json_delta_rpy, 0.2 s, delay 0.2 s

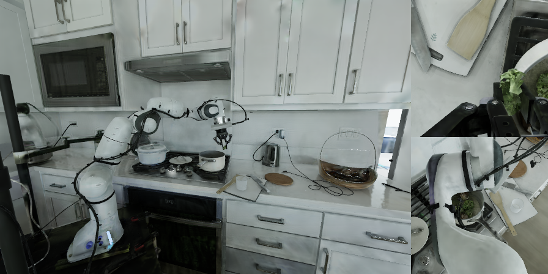R 729 -61 226, 15 -15 -98, -73 65 -21, 17. Camera 55 -817 473, 55 82 -17, 83 -56 0

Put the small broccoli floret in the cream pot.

{"arm": {"position": {"x": -3.9, "y": 7.1, "z": -33.6}, "rotation": {"roll": -1.1, "pitch": 1.0, "yaw": 3.3}, "grip": 0.00}}
